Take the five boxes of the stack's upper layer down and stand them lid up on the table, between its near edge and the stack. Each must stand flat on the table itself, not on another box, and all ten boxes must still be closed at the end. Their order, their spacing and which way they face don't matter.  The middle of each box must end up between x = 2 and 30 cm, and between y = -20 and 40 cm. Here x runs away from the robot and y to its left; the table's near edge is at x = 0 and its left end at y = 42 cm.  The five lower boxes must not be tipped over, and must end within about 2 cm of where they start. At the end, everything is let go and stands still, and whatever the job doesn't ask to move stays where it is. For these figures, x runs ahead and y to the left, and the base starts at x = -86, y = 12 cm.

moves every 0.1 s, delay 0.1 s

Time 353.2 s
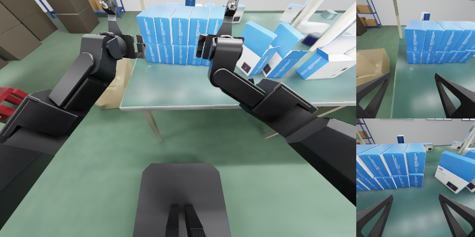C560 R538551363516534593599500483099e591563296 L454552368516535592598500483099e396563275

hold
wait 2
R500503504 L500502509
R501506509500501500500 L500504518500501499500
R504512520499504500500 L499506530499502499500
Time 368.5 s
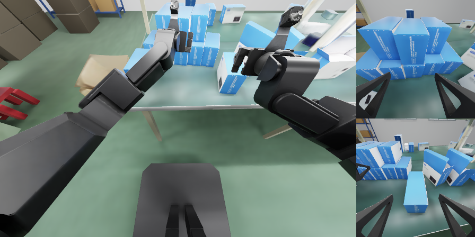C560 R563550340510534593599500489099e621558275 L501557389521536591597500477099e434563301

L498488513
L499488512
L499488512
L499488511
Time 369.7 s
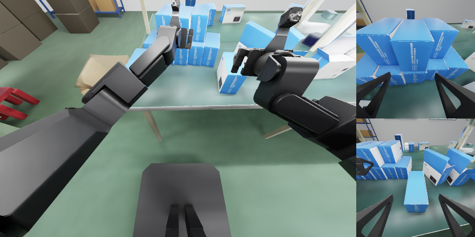C560 R563550340510534593599500490099e621558275 L501556396520536591598500478099e438560303

L499495501
L500498500
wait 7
L502501505500498500500
L503503510500496500500
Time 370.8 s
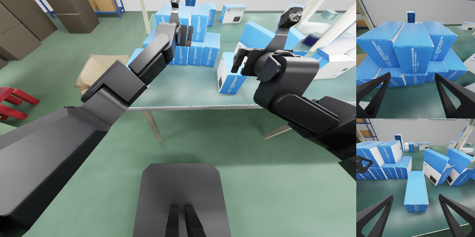C560 R563550340510534593599500490099e621558275 L501555396520535591598500479099e438559304

L505505514499495500500
L503507515499495501500
L500506516499497501500
L499505516
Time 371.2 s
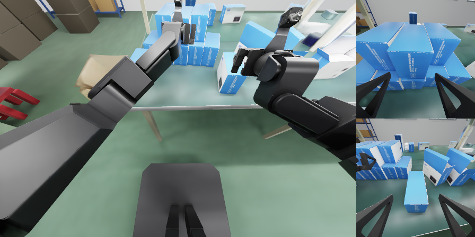C560 R563550340510534593599500490099e621558275 L504555401516535592598499483099e443557306

L498504517
L499505517
L500505516
L499506516
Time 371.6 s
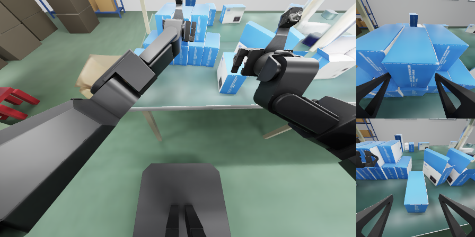C560 R563550340510534593599500490099e621558275 L504554407516534593599500483099e447554308

L499505516
L499505516
L496506511499498500466
L494507506498498501466
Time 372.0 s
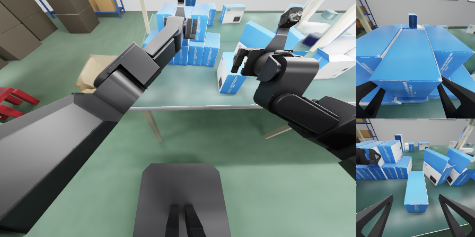C560 R563550340510534593599500490099e621558275 L506554412516534593599500483093e451550309

L497508502498499501479
L497508501499499501484
L497508501499499501484
L497508501499499501484
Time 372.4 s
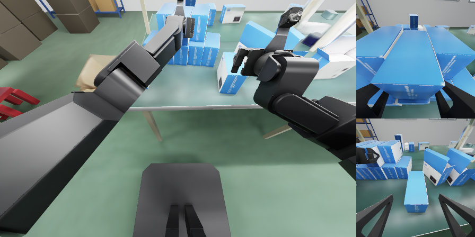C560 R563550340510534593599500490099e621558275 L505554413515534593599500484082e451549310

L497501498
L496494496
L497487493
L500482492
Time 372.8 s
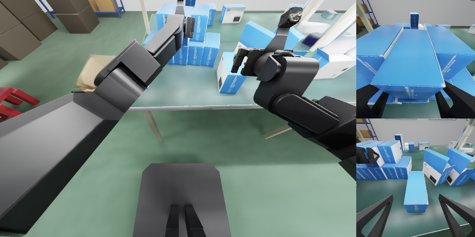C560 R563550340510534593599500490099e621558275 L505554412514536592599499485082e451549310

L499483495
L499484498503501500490e492494502
L500485499504501500490
L500484499504501500490
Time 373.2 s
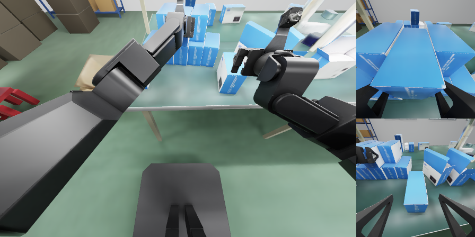C560 R563550340510534593599500490099e621558275 L505553411514538591599499486082e450549310

L501485499503501500490
L501485499503502500490
L502486499503502499490
L501487500503501500490
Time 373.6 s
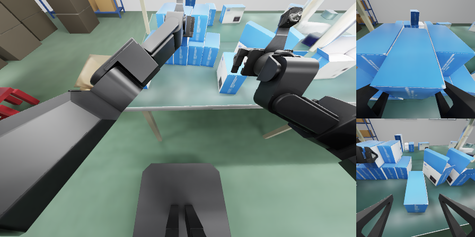C560 R563550340510534593599500490099e621558275 L504552411514538591599500485082e449548310

L502491500
L502496500
hold
hold
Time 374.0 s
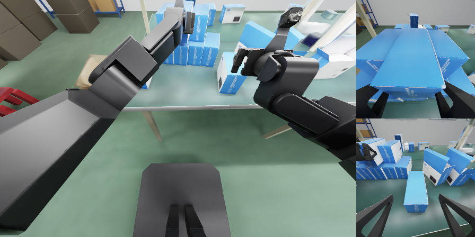C560 R563550340510535593599500490099e621558275 L505549411515536592599500484082e449547310

hold
L498501485
L495500470
L496502461
L497507459
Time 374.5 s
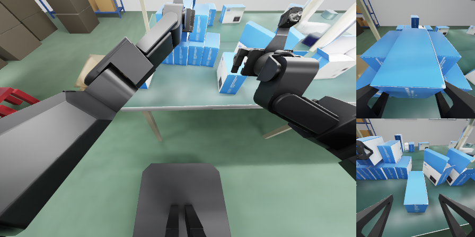C560 R563550340510535593599500490099e621558275 L503546405514535593599500485082e445549309

L497511459
L499508471
L500507472
L497505467
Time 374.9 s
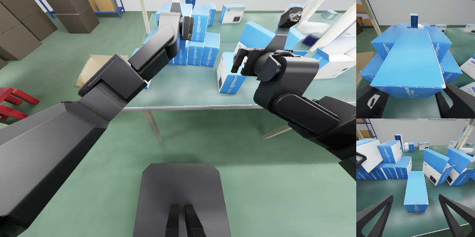C560 R563550340510535593599500490099e621558275 L501548392514536592599500484082e437555305

L496506460
L497507471
L502510471499500500490
L503509466
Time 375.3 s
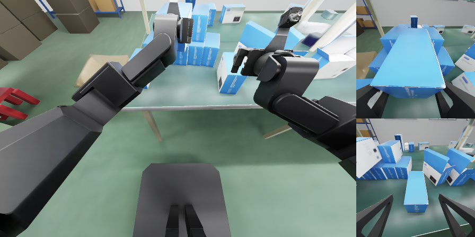C560 R563550340510535593599500490099e621558275 L500546380514535593599500485082e433558303

L507508460
L505507472500501499490
L508509474499499499490
L511513470498496500490
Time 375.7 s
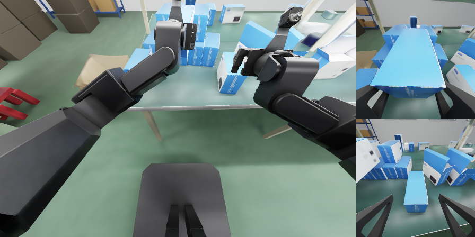C560 R563550340510535593599500490099e621558275 L501545368513534593599500486082e433559302

L520513464498499500490
L520511473
L516523481
L507537487498499500490
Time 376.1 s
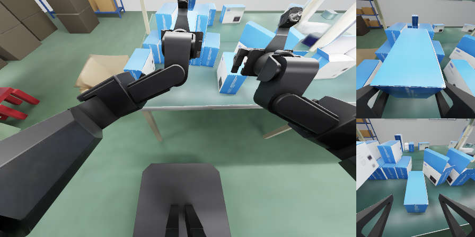C560 R563550340510535593599500490099e621558275 L505547358510533594599501489082e436560302

L507550486497498500490
L507537490497500500490
L504535496496500501490e503516490
L501537501e501518488
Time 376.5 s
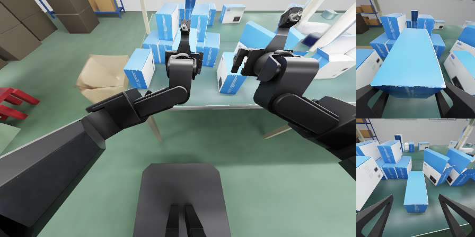C560 R563550340510535593599500490099e621558275 L507559353510534593599500489082e437569298

L498544501498498501490
L497546500495497501490
L496542499494498502490
L497530501498498501490
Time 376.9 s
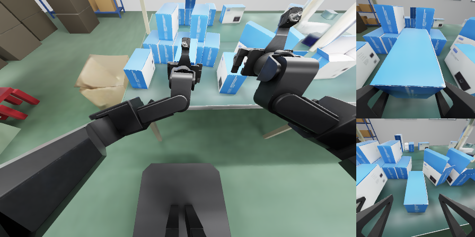C560 R563550340510535593599500490099e621558275 L508569353511534593599500489082e437574294

L497525501
L497526500497498501490
L496526500496498501490
L496522500496498501490
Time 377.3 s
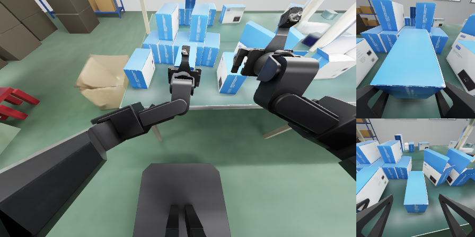C560 R563550340510535593599500490099e621558275 L508573354511532594599500488082e437577291

L496519501497498501490
L496519501497498500490
L496521500497498500490
L496521500497498501490
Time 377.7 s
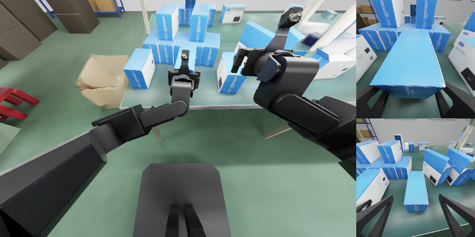C560 R563550340510535593599500490099e621558275 L508576354511532594599500489082e437579290

L496518500497498501490
L496515500497498501519
L496513500497498500519
L496513500497498500516
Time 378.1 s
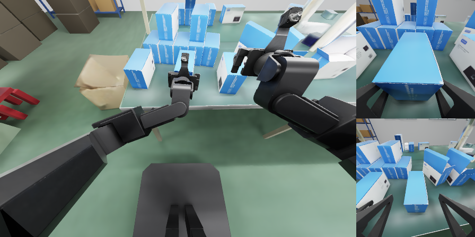C560 R563550340510535593599500490099e621558275 L508578354510532594599500489091e437580289

L497515499497498501500
L498515498496499501500
L499513497497499501500
L499509498
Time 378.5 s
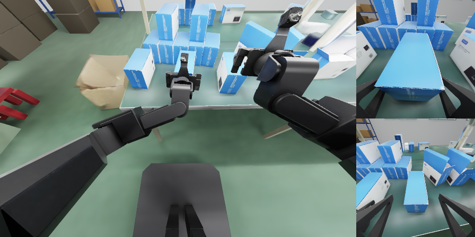C560 R563550340510535593599500490099e621558275 L508579354510533594599500489099e437580289

L499506500
L501504500
L501502499
hold
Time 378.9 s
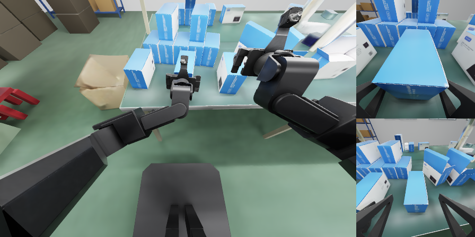C560 R563550340510535593599500490099e621558275 L507581354509534593600500490099e437581288

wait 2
L499494490
L498487481
L501475479
L503461482502503499500
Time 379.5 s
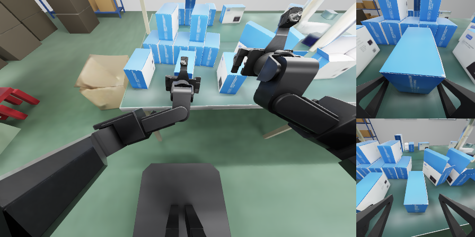C560 R563550340510535593599500490099e621558275 L507581349507537593600501493099e438580289

L500464492503502499500
L499459500504502499500
L498460500e499485512
L498449502504501499500e501483513
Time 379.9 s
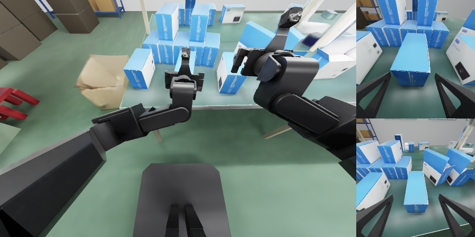C560 R563550340510535593599500490099e621558275 L507571345508539592600501491099e438576292

L498459503504500497500
L496463510504502498500
L491465516502502499500
L484460521503501499500e486479511
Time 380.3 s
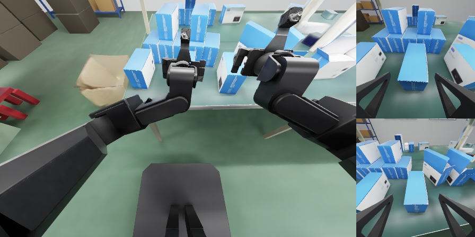C560 R563550340510535593599500490099e620558275 L506561347509539592599501490099e437572295

R490501511500501500500 L479470525504500499500e481485505
R480502522 L476487525503500499500
R478502526500502501500 L478494522
R478502527 L479493520502499500500
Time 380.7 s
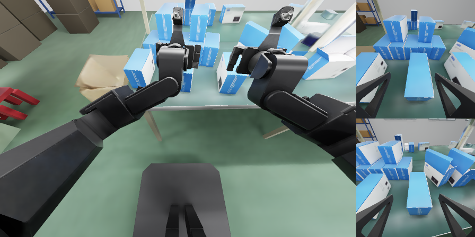C560 R559550344510534593599500489099e616559279 L501554355512536593599500487099e432568297

R479502529500503499500 L483495520
R476502532 L481496521501499500500
R482501524 L484497516
R484503523499502500500 L483497516
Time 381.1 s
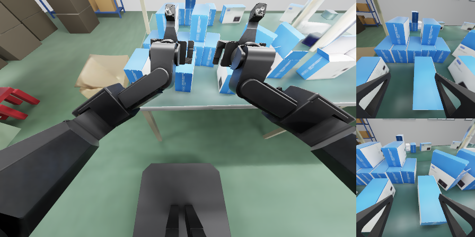C560 R550551353512534593599500487099e606561288 L497554362514535593599499486099e428567296

R480503526 L484498518501500501500
R473502531500502500500 L480499521
R481501522 L481498516
R483502523499503499500 L483498516500499501500
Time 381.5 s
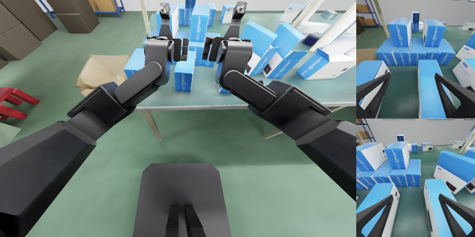C560 R542552362514534593599501485099e596562293 L493554367514535593599499485099e425567295

R480502527 L485498518
R473502532 L478498522
R482501522500502500500 L482497516
R486501523499503500500 L482496517501499500500
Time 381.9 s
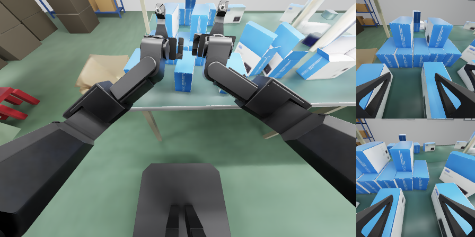C560 R534554371515535593599500484099e586561299 L489556373515536592599500484099e423567294

R482500528500503500500 L483495521
R476500532500503500500 L475496526
R483500522 L479495519500498501500
R493500525499503500500 L483492526
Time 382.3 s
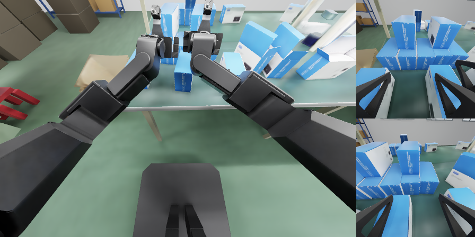C560 R525555380517534593598499482099e576561302 L485558379516536592599499483099e421566293

R497499533 L487490534502500500500
R498497533499503501500 L485491536
R501497530 L490492533
R506498529 L501491530
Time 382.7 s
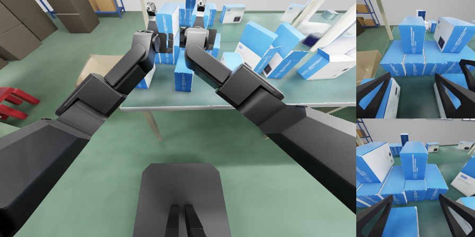C560 R523555391517534592598499482099e569559305 L480558390515535592599501483099e421563295

R510499526 L504490528
R508498521 L501489523
R504498517 L498490519
R503497514 L499490516
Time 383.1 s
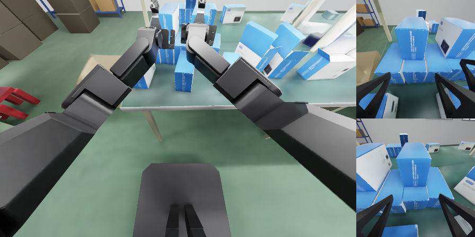C560 R525555399519535592598499481099e567557306 L482559399515536592599501483099e425560299

R503497512 L500489514
R503497511 L500488512
R502497510 L500487511
R502497510 L499487511
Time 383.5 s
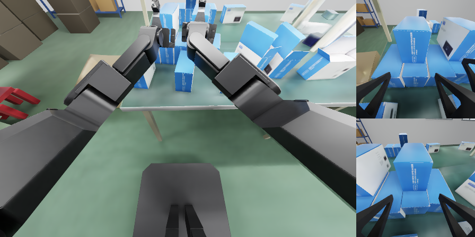C560 R526555403519535592598499480099e565555307 L482559403515536592599501484099e428558301

R501496509 L501487511
R502497508 L500487509
R501496505 L500488506
R500497503 L499487504
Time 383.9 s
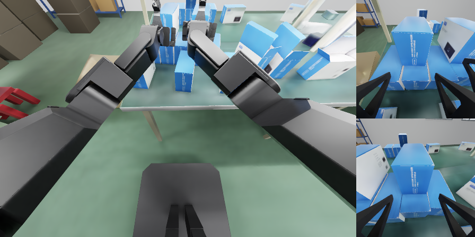C560 R527555406519535592598499480099e564554307 L482559405515536592599501484099e429557302

R499496502 L499487503
R499496502 L500486503
R499496502 L500486503
R499496502 L500489503
